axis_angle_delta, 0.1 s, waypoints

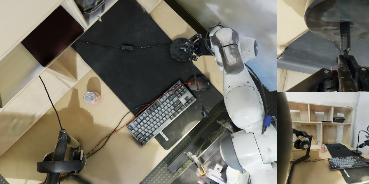R 644 -213 98, 62 41 -67, -58 81 -5, 8. Camera 576 150 1396, 4 -4 -100, -69 -72 0

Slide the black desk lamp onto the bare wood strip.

position: 0.9 -4.9 0.7; rotation: 0.32 -0.45 -0.83 3.7; gripper: 0.0
